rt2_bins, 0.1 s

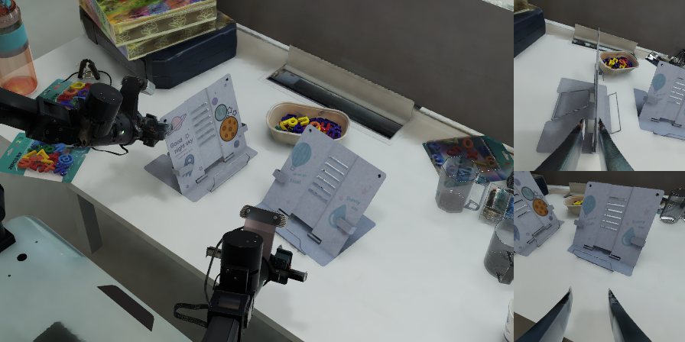R 249 -193 124, 85 30 -43, 33 -94 0, 39. L 344 141 158, 89 -16 -43, -4 -96 27, 16. Camera -370 -648 1054, 57 44 -70, 62 -79 1

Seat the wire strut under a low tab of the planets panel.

0 128 128 128 128 128 128 139 128 134 125 116 129 128 212
